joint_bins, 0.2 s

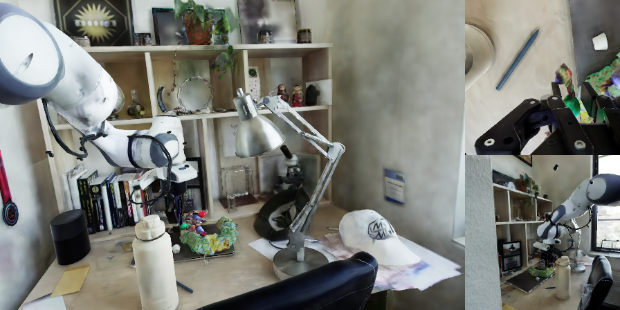R joints 13 32 -3 -95 4 130 74, 683 132 154, 4 4 -100, 92 38 6, 29. Camera 63 -385 523, 88 44 -19, 43 -90 -6

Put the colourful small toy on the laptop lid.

134 135 129 137 127 125 135 0
